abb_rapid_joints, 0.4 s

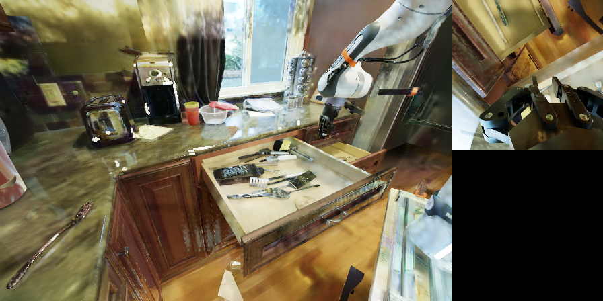R joints -11 10 -26 -136 15 151 -86, 422 -319 -30, 9 -2 -100, -59 80 -7, 30. Camera 205 602 336, 62 -62 -48, -72 -70 -3
MoveAbsJ [-11.2,10.3,-25.7,-135.9,15.1,151.3,-86.3], vmax, fine, tool0;
g_MoveTo 30.0;

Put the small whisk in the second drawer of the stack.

MoveAbsJ [-0.6,8.9,-23.7,-137.4,10.4,152.1,-60.5], vmax, fine, tool0;
g_MoveTo 29.6;
